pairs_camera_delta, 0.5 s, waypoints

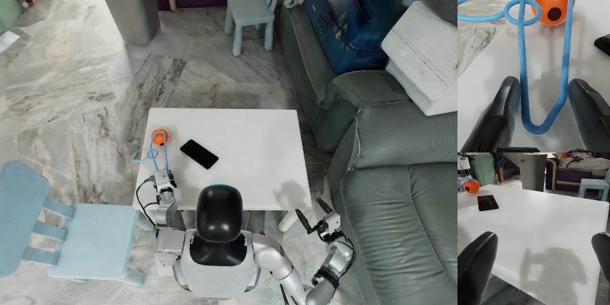R 279 186 925, -48 -75 45, 87 -41 27, 78. L -262 86 1069, -30 -57 76, 95 -26 18, 41. Camera 1464, 2 -49 -87

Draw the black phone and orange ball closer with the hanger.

R: position x=+0 y=+0 z=+0 rotation rx=+0.1 ry=+0.0 rz=+0.0 | L: position x=-2 y=+0 z=-1 rotation rx=-0.5 ry=+0.1 rz=+0.1 grip=-41
